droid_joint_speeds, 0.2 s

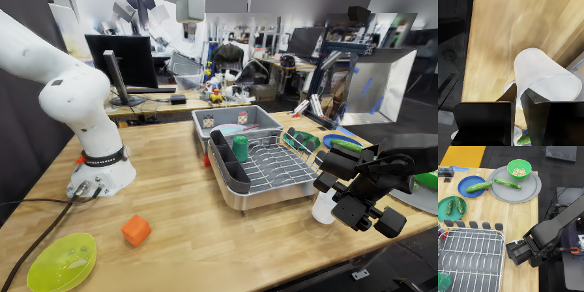R joints 34 105 69 -51 19 -79, 308 142 76, 23 -24 -94, 91 40 11, 3. Camera 113 576 493, 79 -25 -56, -29 -96 2

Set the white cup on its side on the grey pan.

[-0.01, -0.21, 0.39, -0.56, -0.01, 0.01, 1.00]
